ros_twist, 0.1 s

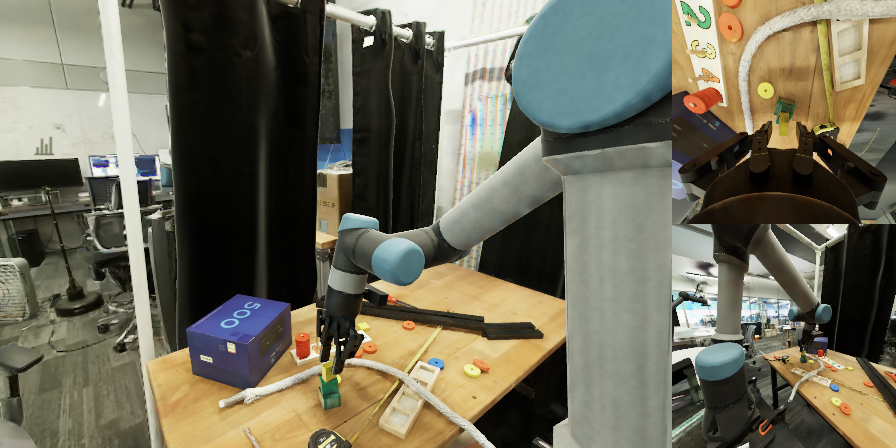R 491 85 102, 4 26 -97, -99 15 0, 38. Camera 54 478 541, 70 -67 -25, -69 -72 -2

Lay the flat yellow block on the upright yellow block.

twist: {linear: {x: -0.003, y: 0.001, z: 0.067}, angular: {x: 0.00, y: 0.00, z: 0.00}}
gripper: {position: 0.039}
